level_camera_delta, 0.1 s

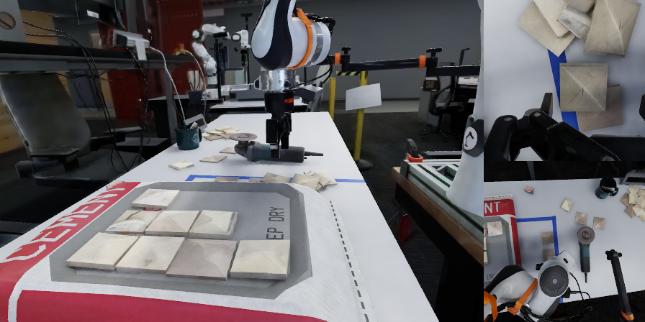R 93 222 724, 1 100 -1, -40 -1 -92, 89. Camera 310, -2 31 95, 100 6 0

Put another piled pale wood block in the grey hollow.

R497506503502497501501
